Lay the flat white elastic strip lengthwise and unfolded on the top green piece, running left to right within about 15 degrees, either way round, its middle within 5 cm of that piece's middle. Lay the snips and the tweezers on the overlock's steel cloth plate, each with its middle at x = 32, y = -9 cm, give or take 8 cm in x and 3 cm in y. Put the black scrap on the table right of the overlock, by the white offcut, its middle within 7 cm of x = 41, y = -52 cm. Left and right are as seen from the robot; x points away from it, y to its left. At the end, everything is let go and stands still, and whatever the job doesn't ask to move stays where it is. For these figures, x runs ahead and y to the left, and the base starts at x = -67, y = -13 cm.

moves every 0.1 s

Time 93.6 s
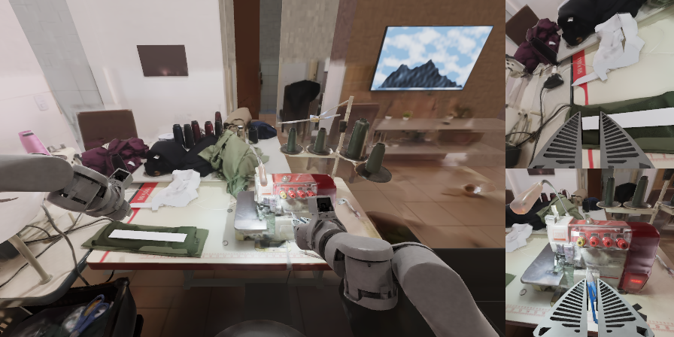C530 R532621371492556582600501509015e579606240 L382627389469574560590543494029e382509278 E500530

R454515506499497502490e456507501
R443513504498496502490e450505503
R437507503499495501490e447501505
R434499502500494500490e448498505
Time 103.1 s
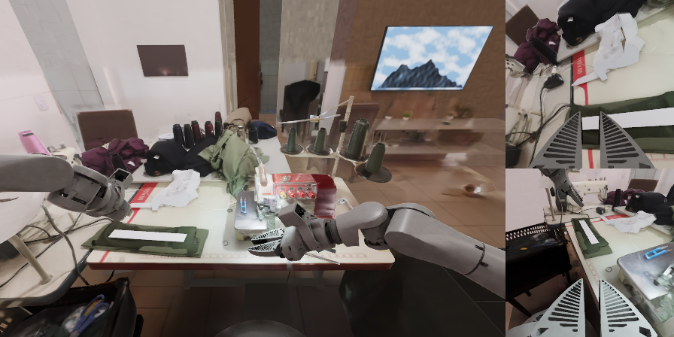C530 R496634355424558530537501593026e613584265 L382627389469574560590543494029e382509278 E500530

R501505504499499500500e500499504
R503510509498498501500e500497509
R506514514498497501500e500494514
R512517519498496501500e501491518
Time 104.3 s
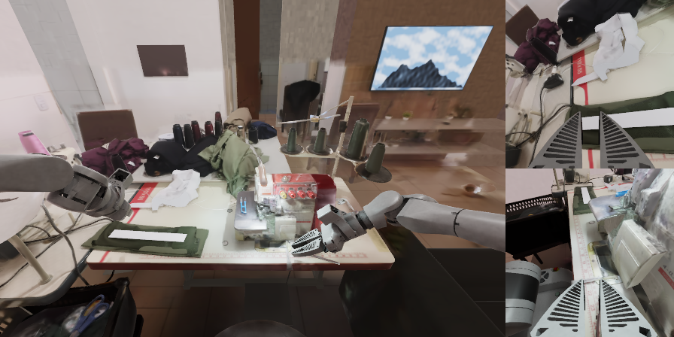C530 R533659370427568510520507598026e615570285 L382627389469574560590543494030e382509278 E500530

R576496522504498491500e505478513
R571493517503498492500e504480511
R561491513502498493500e503483510
R545489512502499495500e502487508
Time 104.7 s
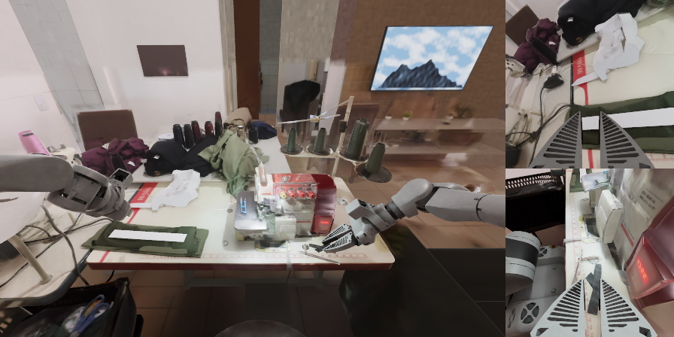C530 R565659374436576509516502599026e617563289 L382627389469574560590543494030e382509278 E500530

R525490509502499497500e501492504
R508494505e501497502
R501499501
hold
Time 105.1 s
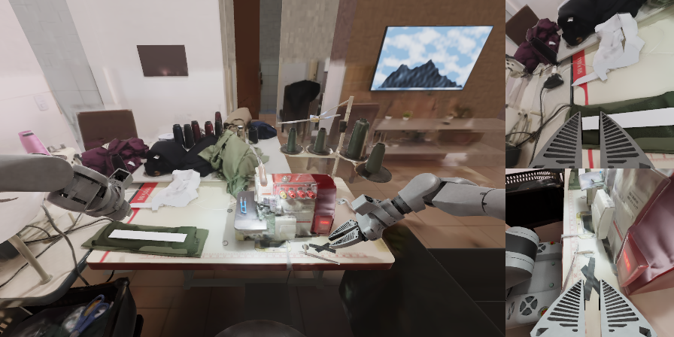C530 R569657376437577510516501599026e618561290 L382627389469574560590543494030e382509278 E500530

hold
hold
R498502500500500500537
R496503500500500500537
R495504500500500500520
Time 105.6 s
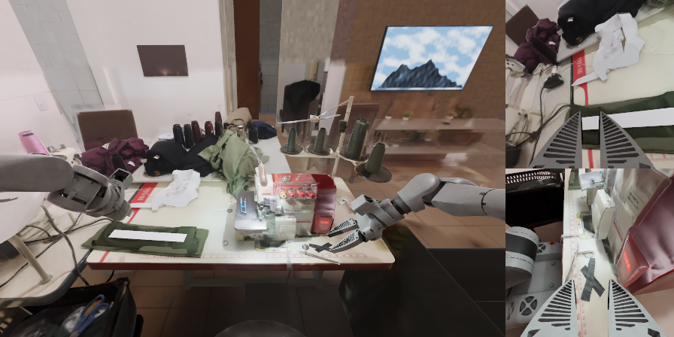C530 R569657376437577510516501599059e617561290 L382627389469574560590543494030e382509278 E500530

R495504500
R495505500
R494506499
R496505499
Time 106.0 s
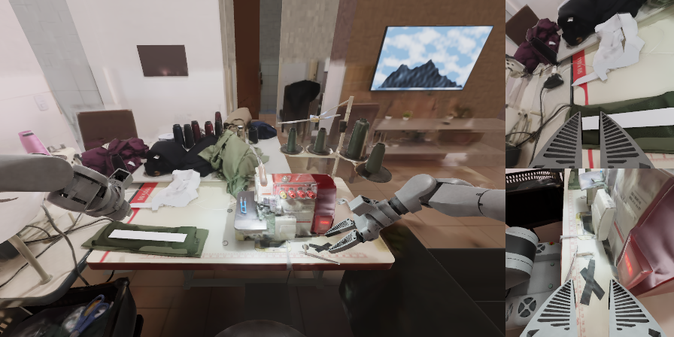C530 R567658377437577510515500599062e617561291 L382627389469574560590543494030e382509278 E500530

R496504499
R495505500
R494506499
R494506499
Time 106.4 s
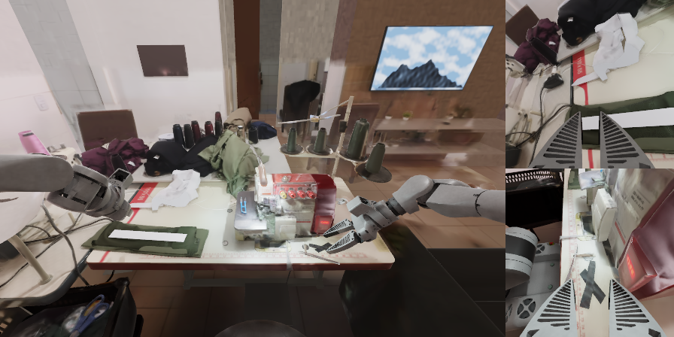C530 R565659377437577510516500599062e617562291 L382627389469574560590543494030e382509278 E500530

R495506499
R495505499
R497506499
R498507499
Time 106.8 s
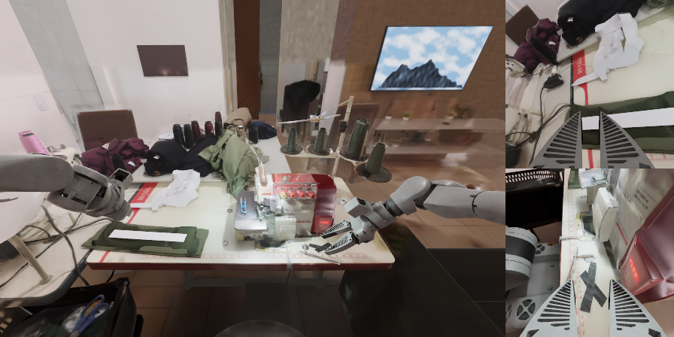C530 R564660377437577509515500599062e616562291 L382627389469574560590543494030e382509278 E500530

R500507499
R500506499e499498503
R499505499e499497503
R500500500
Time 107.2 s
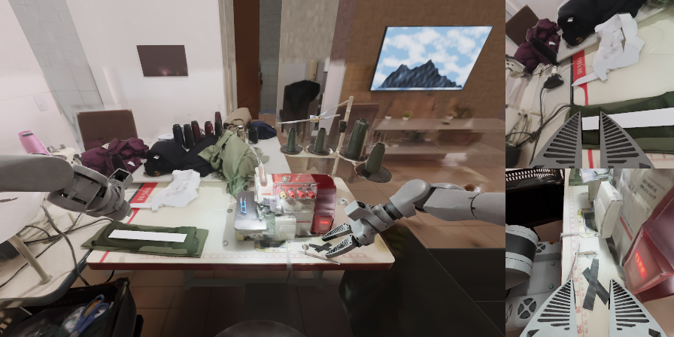C530 R564662375437578509515501599062e616562292 L382627389469574560590543494030e382509278 E500530

R500500500
hold
hold
hold
R499500501500500500495
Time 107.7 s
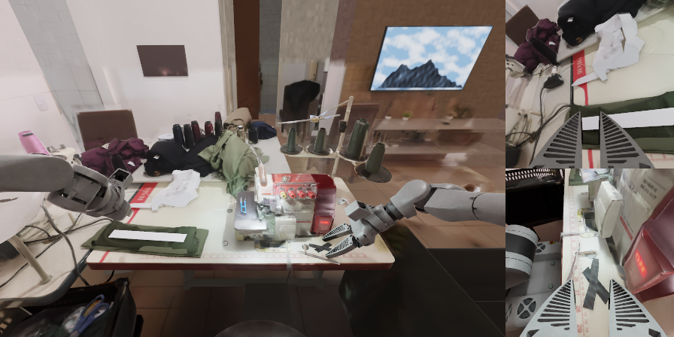C530 R564662375438578509515501599062e616562291 L382627389469574560590543494030e382509278 E500530

R499500501500500500495
R499500501500500500495
R499500500500500500495
R500500500500500500495
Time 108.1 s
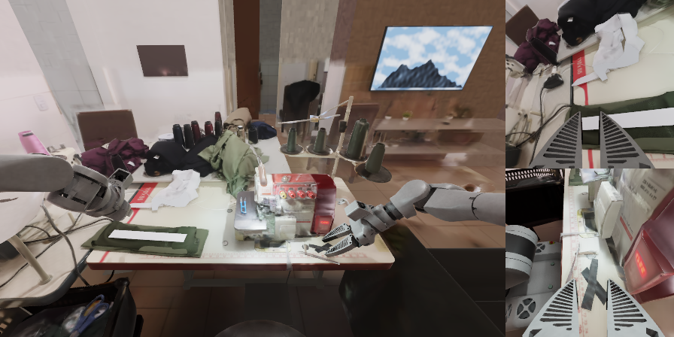C530 R564662375437577509515501599052e616562291 L382627389469574560590543494030e382509278 E500530

R500500500499500500495
R500500500499500500495
R500500500500500500495
R500500499500500500495
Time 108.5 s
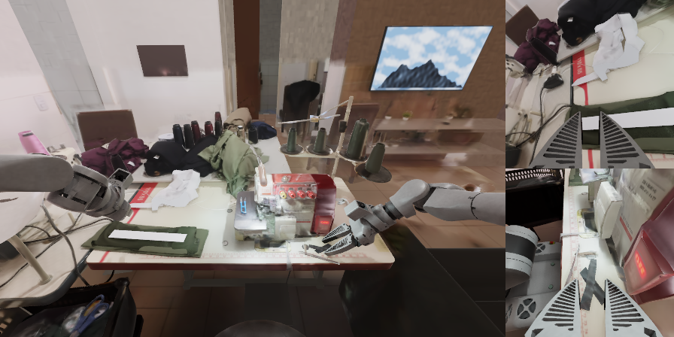C530 R564662376437578509515501599045e616562292 L382627389469574560590543494030e382509278 E500530

R501500500500500500495
R501501501500500500495
R500501500500500500495
R499500499500500500495
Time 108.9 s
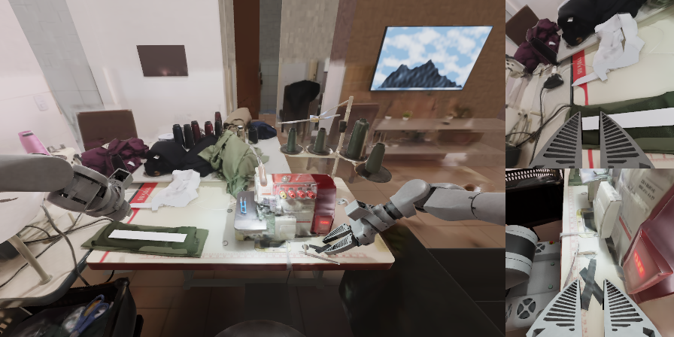C530 R564662376438578509515501599040e616562292 L382627389469574560590543494030e382509278 E500530

R499500499500500500495
R501501500500500500507
hold
hold
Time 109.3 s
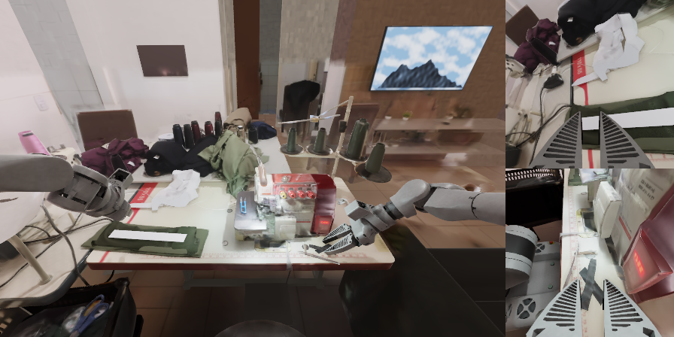C530 R565662376438578509516501599040e616562291 L382627389469574560590543494030e382509278 E500530

hold
hold
R502492500
R504484500
R515478505
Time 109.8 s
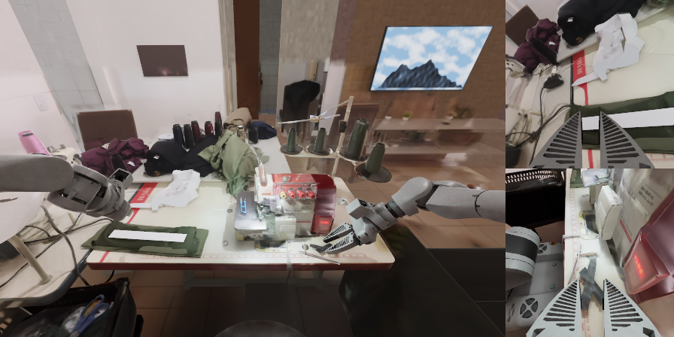C530 R566659375437577508515502599040e617560291 L382627389469574560590543494030e382509278 E500530

R524476507
R524479508
R520483508
R511489506
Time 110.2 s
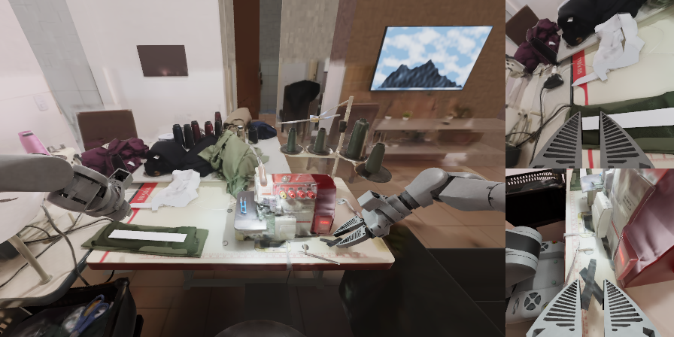C530 R574653376438578508515502599040e618558291 L382627389469574560590543494030e382509278 E500530

R503494505
R499496504
R499496503
R499496503
R500496503
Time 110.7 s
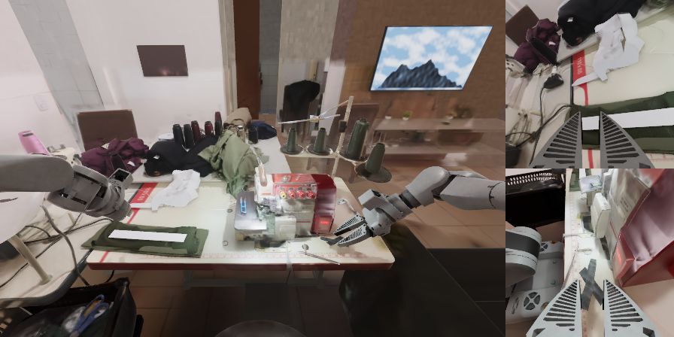C530 R574652377438578508515501599040e618558291 L382627389469574560590543494030e382509278 E500530

R500498502
hold
hold
R500499500e502499498
R500499498500501502500e504497496
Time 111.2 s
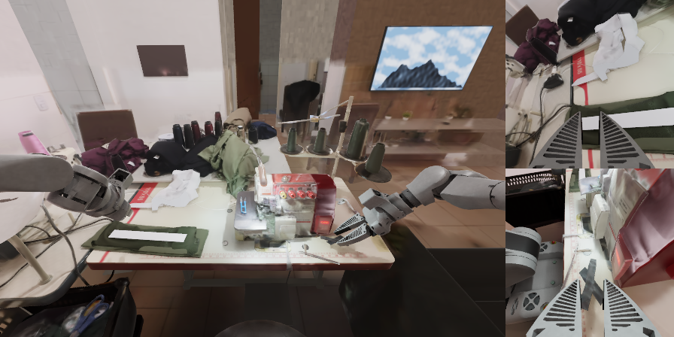C530 R574652377437577509515501599040e619558291 L382627389469574560590543494030e382509278 E500530

R499498495500503504500e506495494
R501497495501504505500e509493491
R502495494502505507500e510491489
R506493496502507508500e511490488
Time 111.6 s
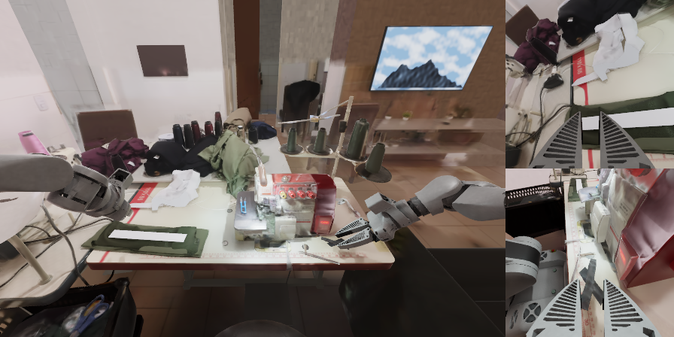C530 R573651373431571513522503598040e622555287 L382627389469574560590543494030e382509278 E500530

R512490498502510508500e511488486
R518489501503512508500e512487484
R524487503504514508500e512487482
R531487506505516507500e511487482
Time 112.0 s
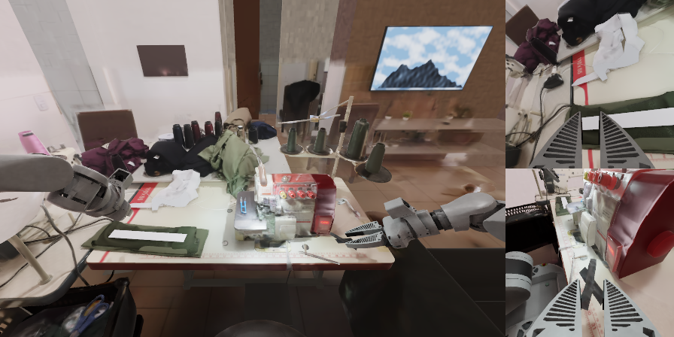C530 R581647373427562529539503592040e626550281 L382627389469574560590543494030e382509278 E500530

R536487506505517506500e510487482
R538487507505516505500e508488483
R538488506504515504500e507490485
R536491504504513502500e505492487
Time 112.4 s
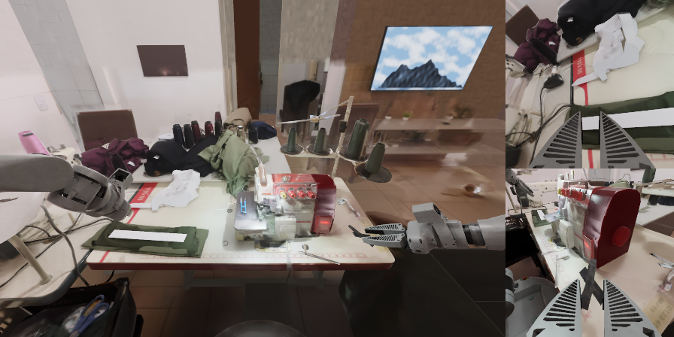C530 R594644374431555546557502582040e629546274 L382627389469574560590543494030e382509278 E500530

R529493503503511502500e504493490
R517495502502506501500e502496494
R506498501e501499498
R502501500
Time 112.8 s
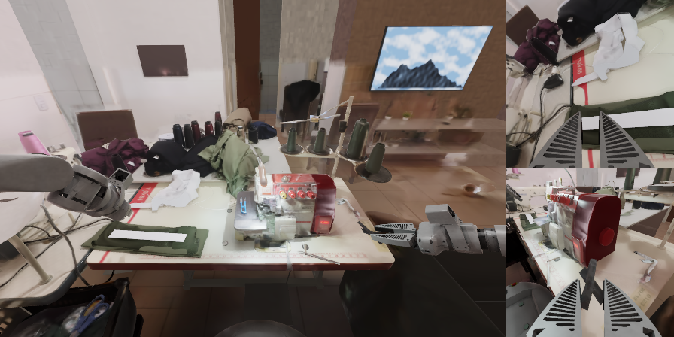C530 R602641376434553554564501577040e630544272 L382627389469574560590543494030e382509278 E500530

R502502499
R502502499
R501502499
R500502499
R501502499
R500502499
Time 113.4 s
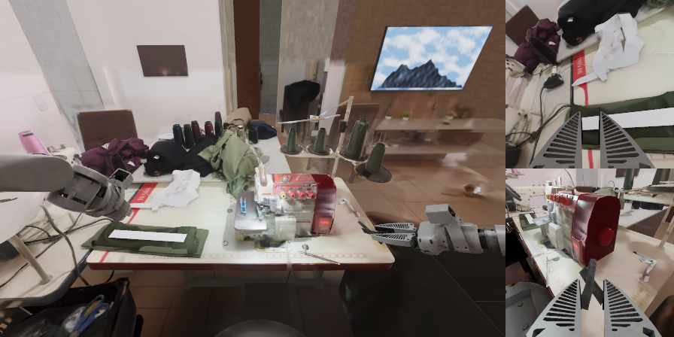C530 R602641376435553555564501576040e630544272 L382627389469574560590543494030e382509278 E500530

R500502499
hold
R499501504500502500500e500500500
R497503516499505501500e499502502
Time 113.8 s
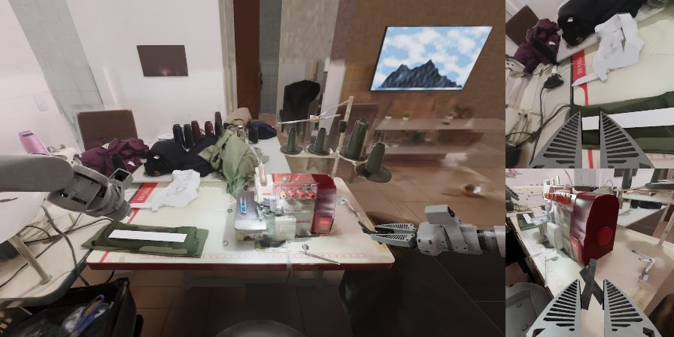C530 R602642376436553555565501576040e630544271 L382627389469574560590543494030e382509278 E500530

R494506529498509502500e498505505
R492513537497513503500e497508507
R488518540495514503500e496510509
R486523540493516502500e495511510
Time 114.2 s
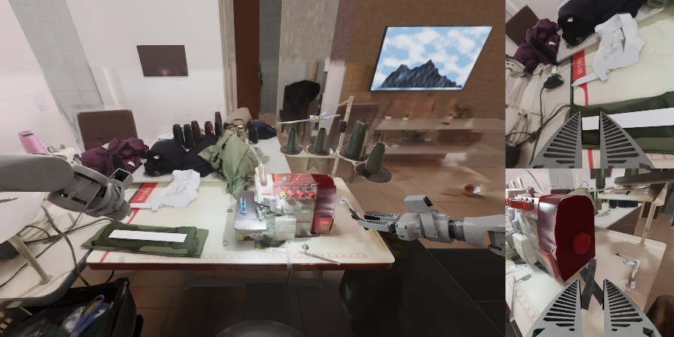C530 R600643394444551565578505563040e629547274 L382627389469574560590543494030e382509278 E500530

R485527536492516500500e495511510
R484528530491515499500e494512510
R485528524491513497500e494512510
R486527515490512495500e494512508
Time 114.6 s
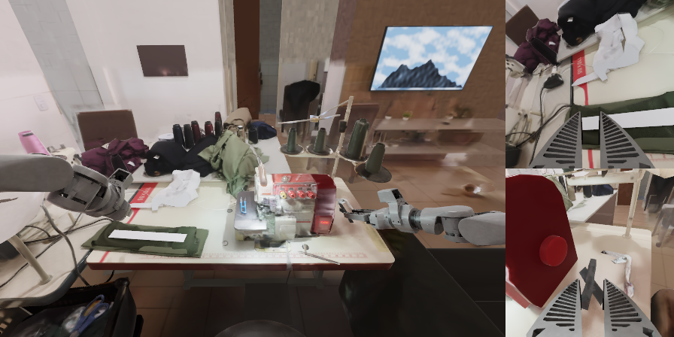C530 R596652412464560571592508540040e627552279 L383627389469574560590543494030e382509278 E500530

R488522509491510494500e495510507
R490518502492507493500e495509505
R493512500494505493500e496507505
R496510498495504494500e497505503
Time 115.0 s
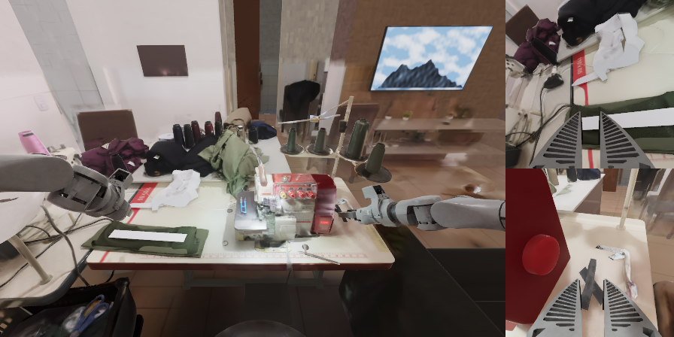C530 R593656416478569569596502528040e625555281 L383627389469574560590543494030e382509278 E500530

R497506498497502496500e498504502
R497504497e499502500
R498504497
hold
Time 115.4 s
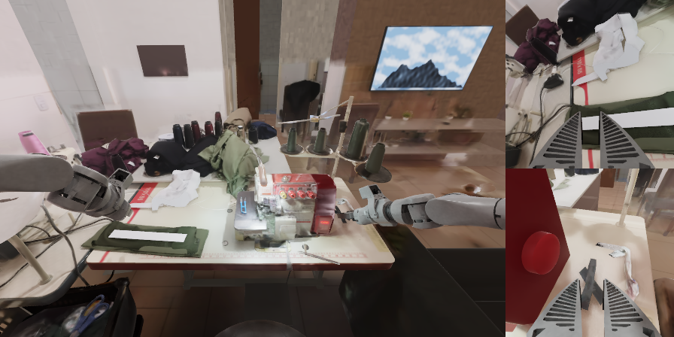C530 R593657415480570568596501527040e624556282 L383627389469574560590543494030e382509278 E500530

hold
hold
hold
R499502501
R499503503
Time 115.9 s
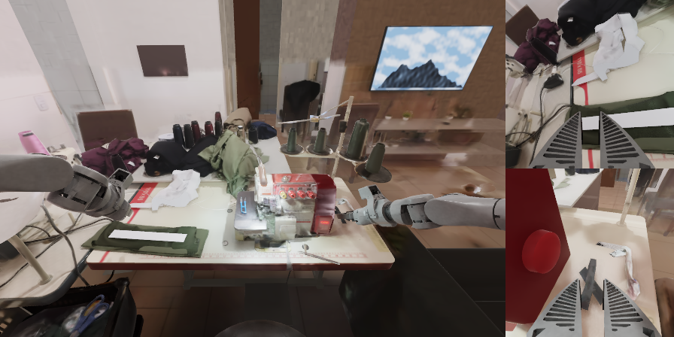C530 R593658415480571568596500527040e624556282 L383627389469574560590543494030e382509278 E500530

R500504504
R499504504
R498503504
R498503504
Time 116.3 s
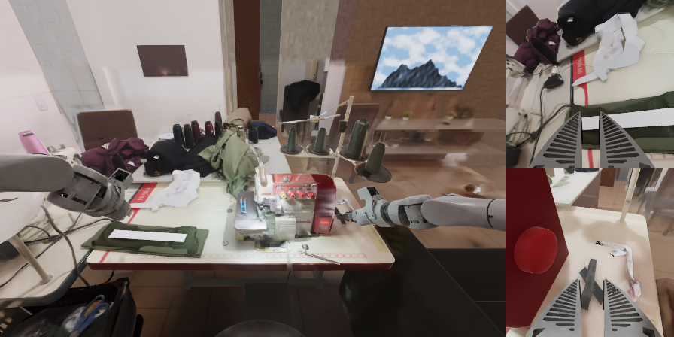C530 R593659416481571568596500527040e623557283 L383627389469574560590543494030e382509278 E500530

R498503504
R498503504
R498503504
R498502504
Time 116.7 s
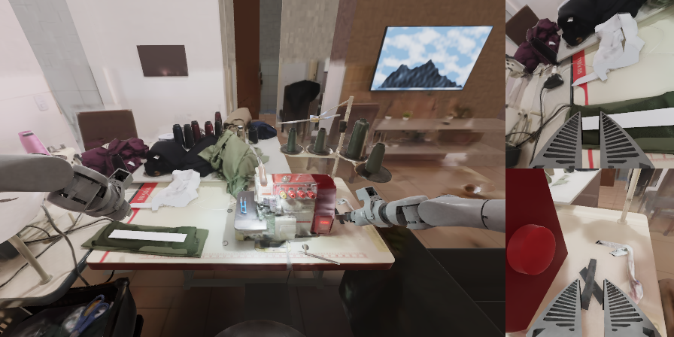C530 R592661418481571568596500527040e622558285 L383627389469574560590543494030e382509278 E500530

R498502503
R498501502
R499502500
R499503500
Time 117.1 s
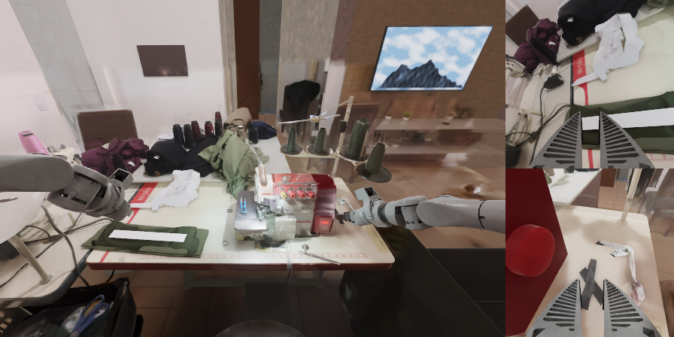C530 R592661418481570568596500527040e622559285 L383627389469574560590543494030e382509278 E500530

R499502500
R499501499500499501507
hold
hold
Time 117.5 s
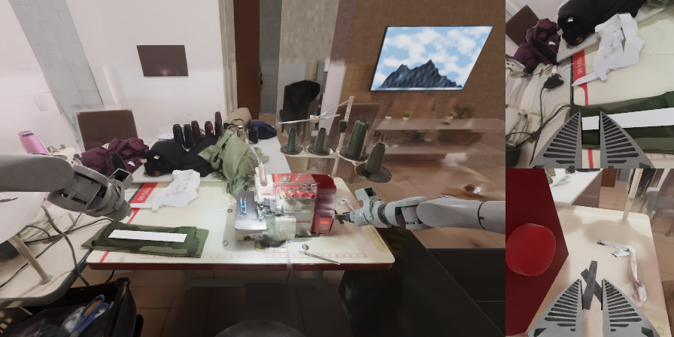C530 R592662418480570568596501528034e621559285 L383627389469574560590543494030e382509278 E500530

R501501500500500500495
R501501500500500500495
R501501499500500500495
R500501499500500500495
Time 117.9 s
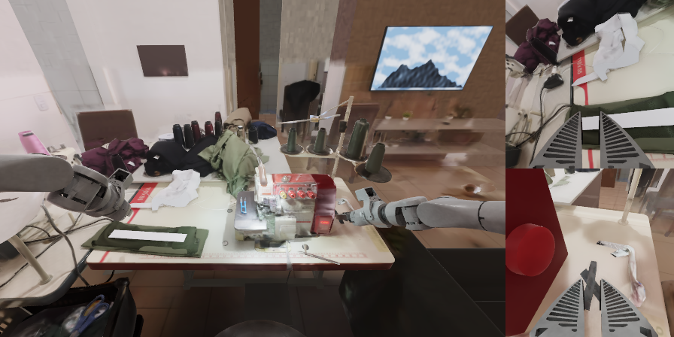C530 R592662419480570568596501528027e621559285 L383627389469574560590543494030e382509278 E500530

R500501499500500500495
hold
hold
hold
R500500500500500500511
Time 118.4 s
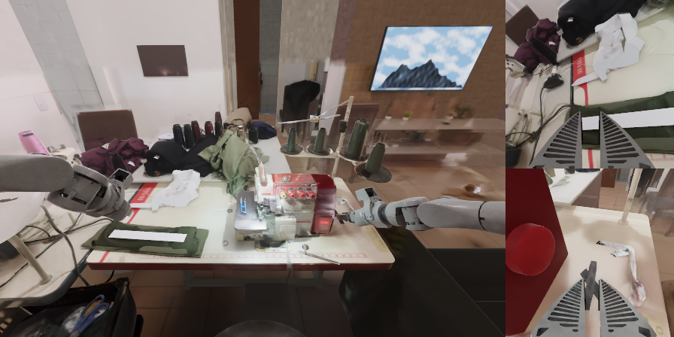C530 R592662418480570568596501528025e621559285 L383627389469574560590543494030e382509278 E500530

R500500500500500500511
R500501500500500500508
hold
hold
